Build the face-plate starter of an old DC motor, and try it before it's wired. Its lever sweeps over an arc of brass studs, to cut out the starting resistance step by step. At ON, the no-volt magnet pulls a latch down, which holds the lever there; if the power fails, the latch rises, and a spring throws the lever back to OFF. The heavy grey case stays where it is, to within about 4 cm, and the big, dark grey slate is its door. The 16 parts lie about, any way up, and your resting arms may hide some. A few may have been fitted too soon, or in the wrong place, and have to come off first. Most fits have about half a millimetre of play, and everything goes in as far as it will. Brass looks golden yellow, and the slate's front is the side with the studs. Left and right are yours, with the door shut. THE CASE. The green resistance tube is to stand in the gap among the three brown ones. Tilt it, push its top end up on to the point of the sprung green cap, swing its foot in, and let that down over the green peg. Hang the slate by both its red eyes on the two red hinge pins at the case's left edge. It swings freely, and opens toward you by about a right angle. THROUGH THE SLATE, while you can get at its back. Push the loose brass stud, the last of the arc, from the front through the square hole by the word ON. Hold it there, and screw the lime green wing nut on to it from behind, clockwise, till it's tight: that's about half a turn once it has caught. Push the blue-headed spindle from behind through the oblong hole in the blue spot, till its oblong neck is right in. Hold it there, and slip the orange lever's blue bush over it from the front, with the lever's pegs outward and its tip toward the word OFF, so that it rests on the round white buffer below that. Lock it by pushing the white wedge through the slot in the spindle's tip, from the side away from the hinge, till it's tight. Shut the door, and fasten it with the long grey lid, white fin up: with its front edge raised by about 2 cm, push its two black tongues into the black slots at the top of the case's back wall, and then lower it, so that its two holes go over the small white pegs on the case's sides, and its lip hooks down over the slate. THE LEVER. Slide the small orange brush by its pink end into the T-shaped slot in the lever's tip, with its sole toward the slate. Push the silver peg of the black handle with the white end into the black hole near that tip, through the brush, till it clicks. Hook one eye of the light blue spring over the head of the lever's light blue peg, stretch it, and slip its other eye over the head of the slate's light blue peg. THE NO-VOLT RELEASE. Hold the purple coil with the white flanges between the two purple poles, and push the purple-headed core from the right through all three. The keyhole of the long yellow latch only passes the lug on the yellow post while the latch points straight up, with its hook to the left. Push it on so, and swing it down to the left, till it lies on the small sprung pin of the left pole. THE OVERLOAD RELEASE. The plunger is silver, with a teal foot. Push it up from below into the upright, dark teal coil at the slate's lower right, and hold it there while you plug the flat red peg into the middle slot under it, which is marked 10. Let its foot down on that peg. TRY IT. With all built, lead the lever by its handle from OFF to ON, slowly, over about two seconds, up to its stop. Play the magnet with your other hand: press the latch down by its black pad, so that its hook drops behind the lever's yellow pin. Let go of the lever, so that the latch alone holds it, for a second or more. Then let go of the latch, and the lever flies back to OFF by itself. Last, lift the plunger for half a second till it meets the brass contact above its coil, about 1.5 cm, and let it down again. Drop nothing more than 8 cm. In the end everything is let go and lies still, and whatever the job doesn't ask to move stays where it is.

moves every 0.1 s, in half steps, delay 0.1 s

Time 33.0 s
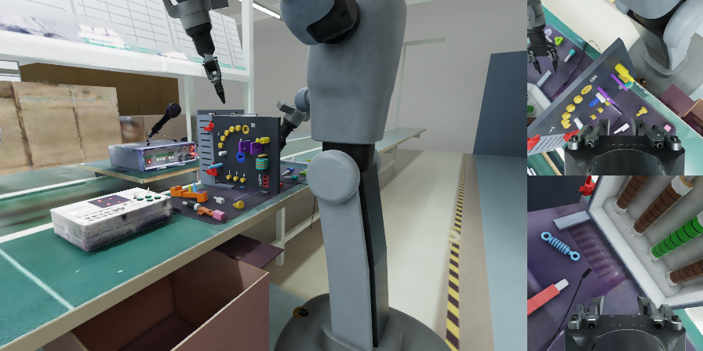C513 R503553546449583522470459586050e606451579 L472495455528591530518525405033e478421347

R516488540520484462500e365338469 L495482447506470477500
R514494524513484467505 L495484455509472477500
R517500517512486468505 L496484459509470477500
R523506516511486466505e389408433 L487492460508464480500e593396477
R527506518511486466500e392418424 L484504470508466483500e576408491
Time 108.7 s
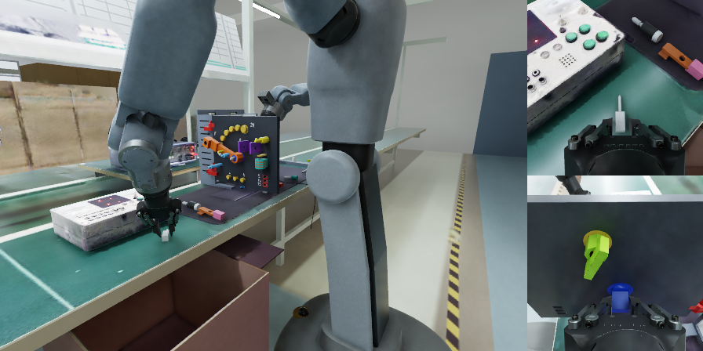C513 R484542492455571446424501565024e596476577 L441576406488585551598501521019e492438333

L501502497500500500488
L501502497500500500488
L502500499500500500488
L500478500
L500456500
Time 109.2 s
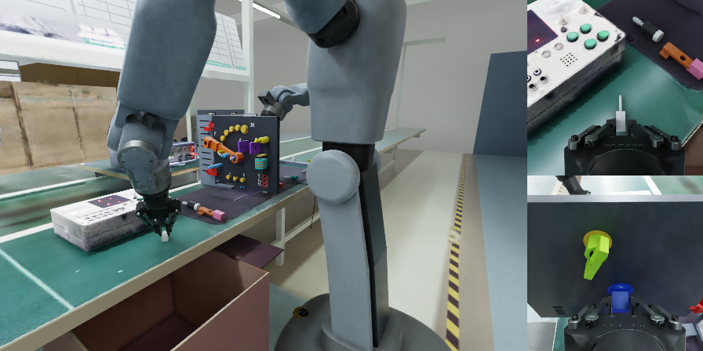C513 R484542492455571446424501565024e596476577 L441575405488586551598501522014e492438333

L496442505
L498442508
L498464508
L498486508
L501496504
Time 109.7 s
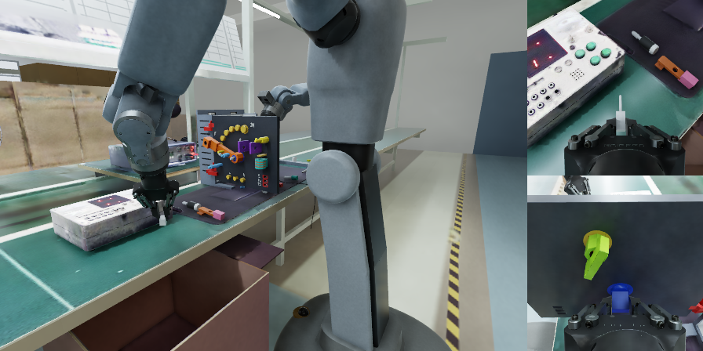C513 R484542492455571446424501565024e596476577 L441565405488586550598501522014e498433331

L499498503
L498498504
L498498504
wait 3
L515492521508494487490
L532484543515490475490
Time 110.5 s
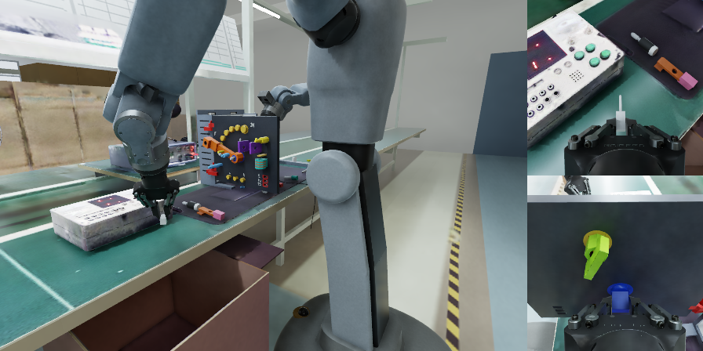C513 R484542492455571446424501565024e596476577 L441564406489585552597498523014e498433331

L536482548517490471490
L535482547517490471490
L533484545517490471490
L535484547517490471490
L535486544517488471490
